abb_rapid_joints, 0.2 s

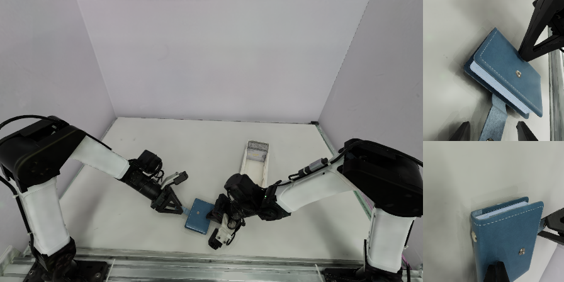R joints 64 110 50 14 -8 -99, 180 17 30, 18 68 -71, 17 69 71, 0. L joints -30 105 42 -6 51 20, 210 129 28, -20 -77 -60, -80 -22 55, 43. Camera -183 19 664, 76 0 -65, 2 -100 2
T_ROB_R: MoveAbsJ [63.8,109.8,50.1,13.6,-8.0,-98.8], vmax, fine, tool0;
T_ROB_R: g_MoveTo 0.0;
T_ROB_L: MoveAbsJ [-29.6,105.5,42.3,-6.3,50.5,19.6], vmax, fine, tool0;
T_ROB_L: g_MoveTo 43.2;

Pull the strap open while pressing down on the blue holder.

T_ROB_R: MoveAbsJ [63.8,110.1,50.8,11.3,-7.9,-98.9], vmax, fine, tool0;
T_ROB_L: MoveAbsJ [-30.3,107.0,43.8,-2.5,54.3,2.8], vmax, fine, tool0;
T_ROB_L: g_MoveTo 44.3;
